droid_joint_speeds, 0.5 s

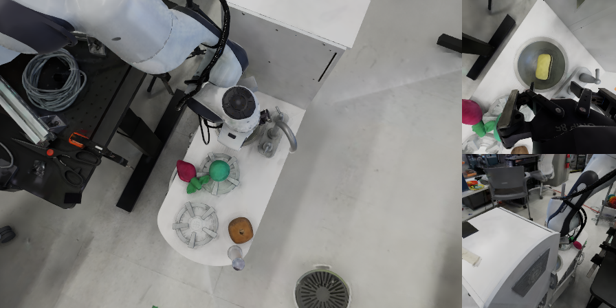R joints 7 74 6 -87 11 163 44, 610 156 52, 1 18 -98, 72 68 13, 88. Camera 702 -129 1021, -10 19 -98, 89 46 0

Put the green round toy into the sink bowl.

[-0.12, -0.29, -0.04, -0.24, -0.32, -0.06, -0.52, 0.00]
